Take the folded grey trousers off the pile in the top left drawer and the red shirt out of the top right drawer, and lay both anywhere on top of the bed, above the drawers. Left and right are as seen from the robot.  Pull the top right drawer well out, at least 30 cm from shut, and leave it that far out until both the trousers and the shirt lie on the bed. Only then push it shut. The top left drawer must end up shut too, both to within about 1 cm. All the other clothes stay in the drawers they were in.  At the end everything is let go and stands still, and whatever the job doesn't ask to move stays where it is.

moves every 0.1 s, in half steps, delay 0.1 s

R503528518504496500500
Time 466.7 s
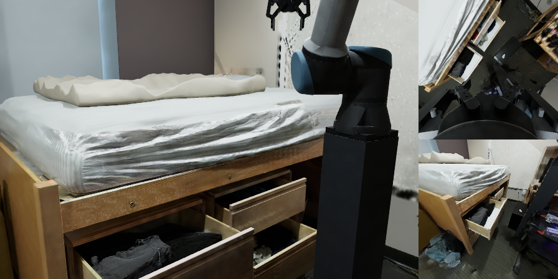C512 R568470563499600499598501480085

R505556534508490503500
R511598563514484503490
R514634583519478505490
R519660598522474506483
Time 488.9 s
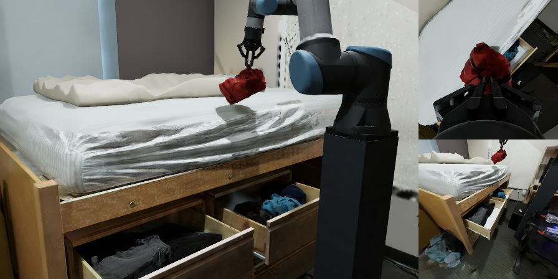C512 R542499651489598514598513486010

R340492652508500503491
R340494652508500503491
R340498652508500503491
R341500649509500501491
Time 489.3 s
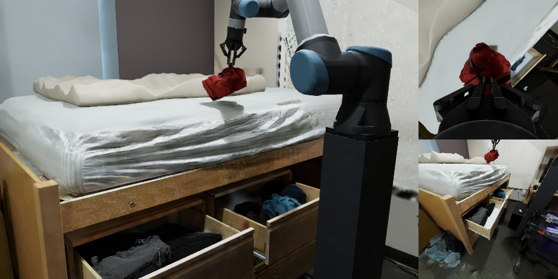C512 R521498672487598518598515486010

R353526638507500501491
R367550624507500501491
R400584593
R428610566
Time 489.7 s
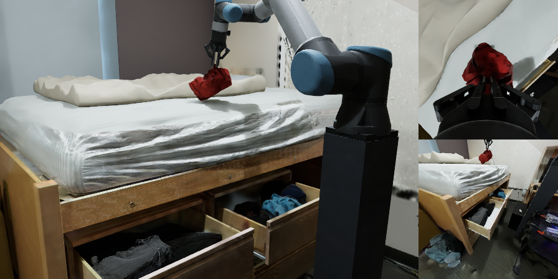C512 R504501688487597521598516487010

R456618540
R476618521
R487588510502500499522
R495558504502500499522
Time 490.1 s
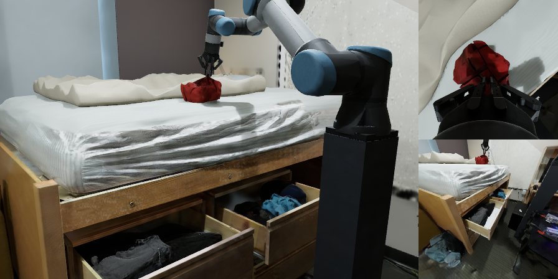C512 R499513693486597522598517487010

R498534501500500500522
R499520498499500498522
R499514498499500498513
R500510496
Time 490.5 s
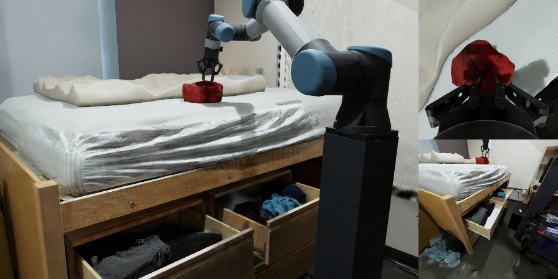C512 R498518694486596523598517487031

R500508496
R501506497
R501504497
hold
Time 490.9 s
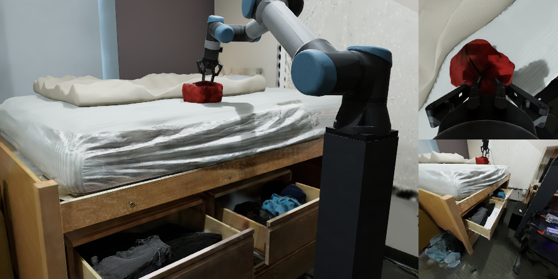C512 R498519693487597523598516487031

hold
hold
hold
hold
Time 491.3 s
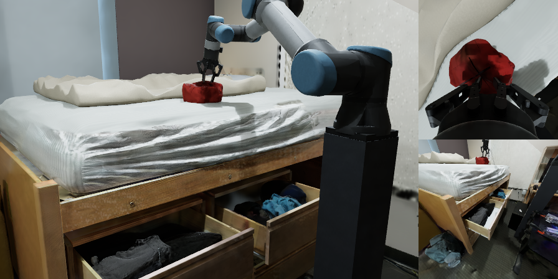C512 R498519693487597522598516487031

hold
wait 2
R503460486
R508422473
R508390434498502501500
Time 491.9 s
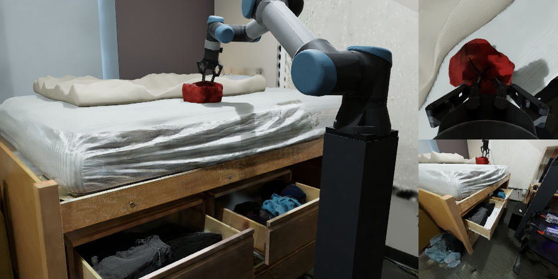C512 R499519693487597522598516487031

R507368400499506503500
R496390359497510503500
R485418327497514503500
R477450306497518503500
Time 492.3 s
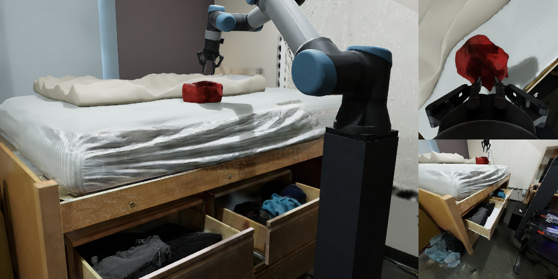C512 R499508682487597520598516485031

R472474293497520503500
R471486287497520503500
R470494283497520503500
R470496283497520503500
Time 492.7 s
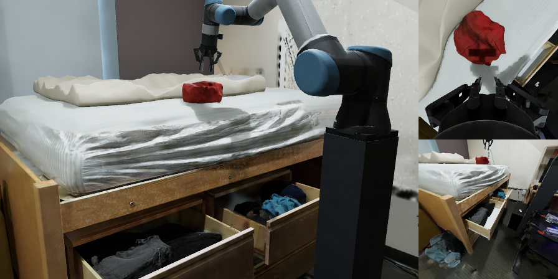C512 R495505654488598518596516476031

R470498283497520503500
R468500284495522504500
R468500284495522504500
R468502284495522504500
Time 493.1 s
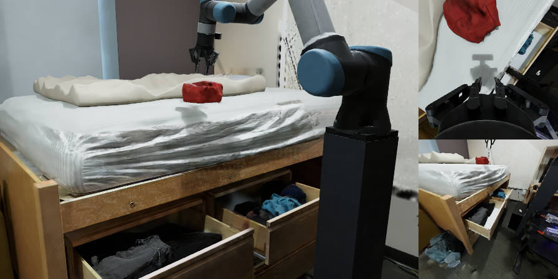C512 R491507628489598517593516467031

R468502284495522504500
R468506284497522503500
R466510285498522505500
R461524289498524505500
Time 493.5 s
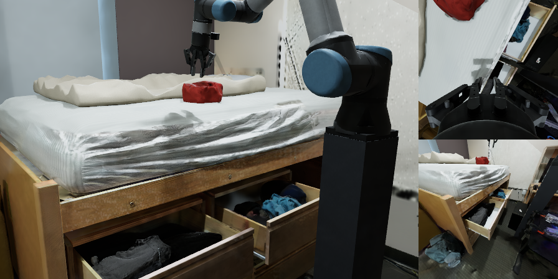C512 R488509605489598515590516459031

R457536295497524508500
R452556304497526510500
R447574312498528512500
R441596325499530513500
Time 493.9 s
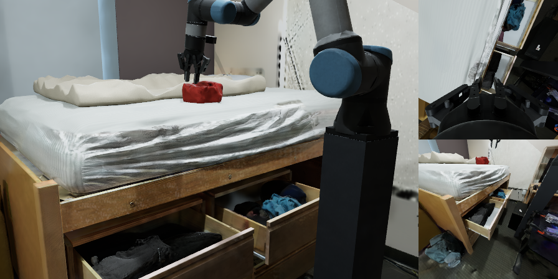C512 R482515577488598514584517449031

R436612338502532514500
R433634357502534516500
R428650372503534518500
R427664391503536518500
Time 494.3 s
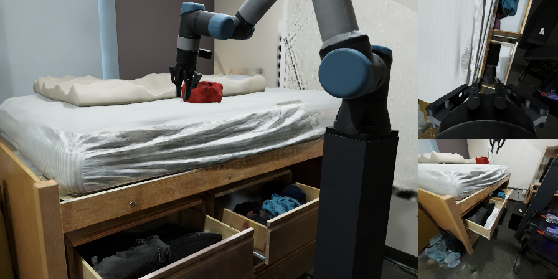C512 R474530557485598516576522438031

R425674406504536520500
R425682418504536520500
R425688427504536520500
R424690432504534520500
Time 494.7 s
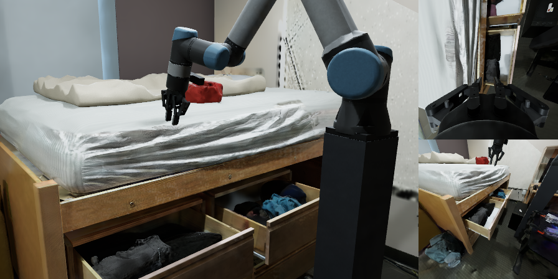C512 R466549547481596519565527429031

R423692434506534519500
R422692437506534521500
R420692437506536521500
R420692437506536521500
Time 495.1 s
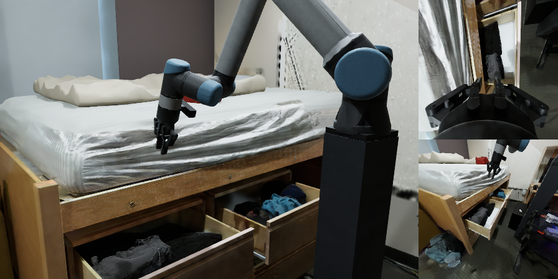C512 R458572539477594524552533421031

R420692437505536522500
R421694444504534520500
R421696450504532520500
R420698468505526517500
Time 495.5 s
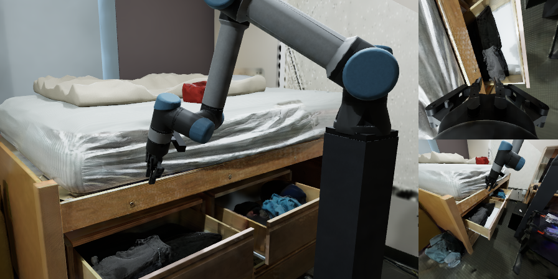C512 R448599530473592530536538415031

R422700484504522516500
R424700510505516511500
R425700528503510507500
R428700545502506506500
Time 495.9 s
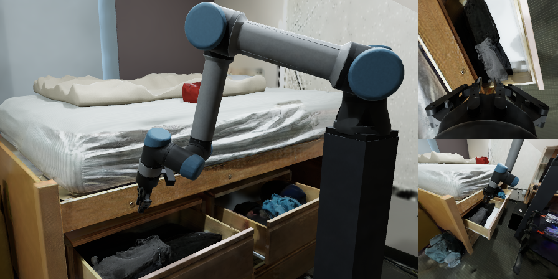C512 R440621528471590533527541413031

R428698557
R437678558
R445658555
R461610542
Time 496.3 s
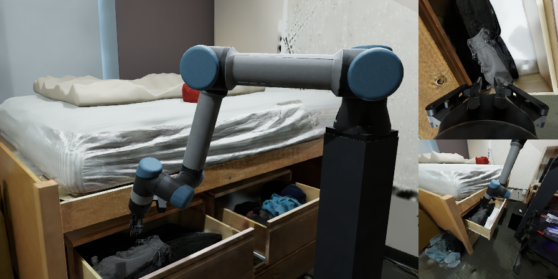C512 R431647534471589534525541412031

R473568530
R484536519
R490514513
R493504509
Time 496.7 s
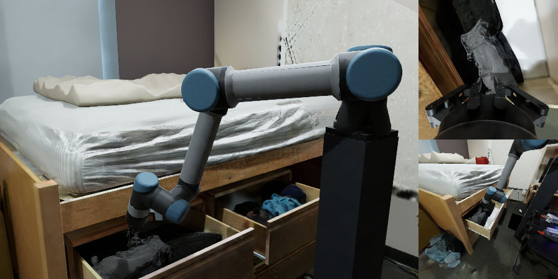C512 R428656537470589534525542413031

R494498507
R496496506
R497496503
hold
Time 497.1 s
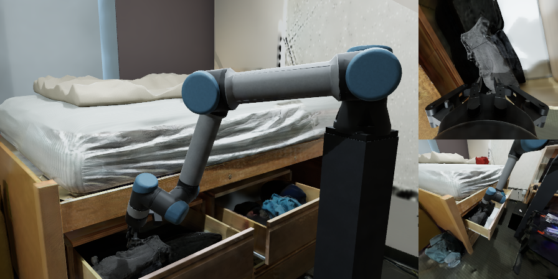C512 R427656538470589534524542413031

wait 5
R499496498
R497496499
R497496499
R496496500
R496496500
R497498499
hold
hold
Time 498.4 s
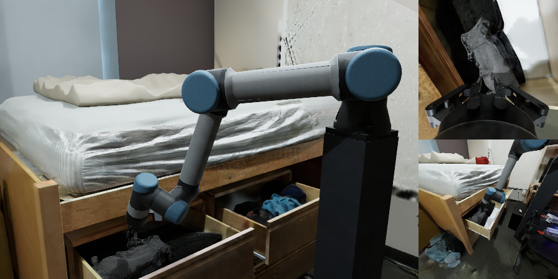C512 R427656538470589534524542413031

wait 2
R494520507497500499500
R488540513497500497500
R484560519496500495500
R486578523495500493500
R488580524495500493500
R492578523496500495500
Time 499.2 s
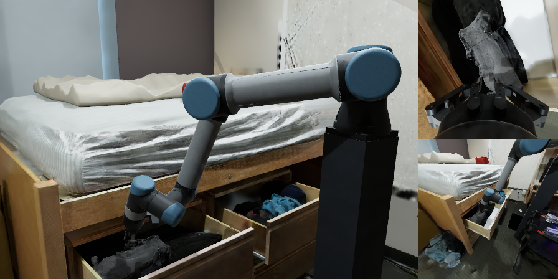C512 R424661540471590533525540412031

R496570521
R499564518
R503550512498500496469
R506538508498500496469
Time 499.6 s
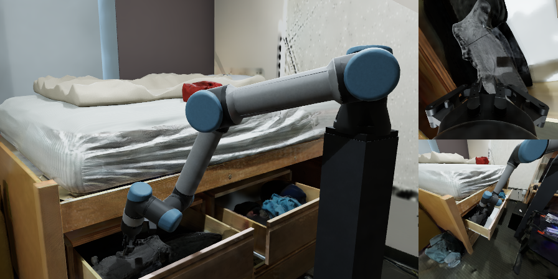C512 R422667542471590532525540412031

R509528505498500496469
R512522502
R513518501499500498483
R513516501499500498492
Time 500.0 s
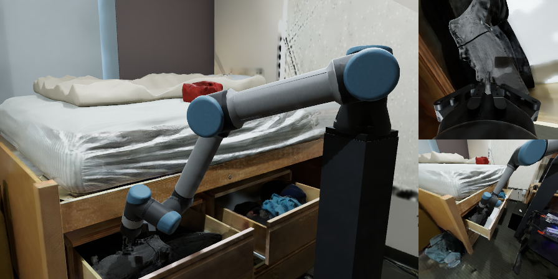C512 R421669543472590532525539412008

R513514501499500498492
R509512501499500498492
R506506500
hold
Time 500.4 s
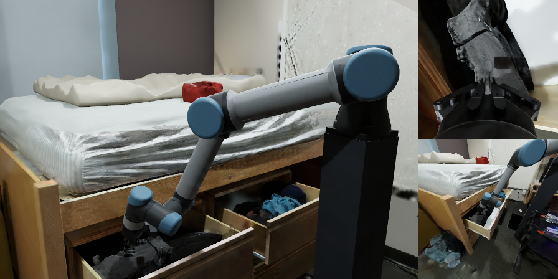C512 R423671543472591532526539412009

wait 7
R496498502
R496498502
R496496502
R496496502
R496496502
R496496502
R496496502
R496498502
R496498502
R496498502
hold
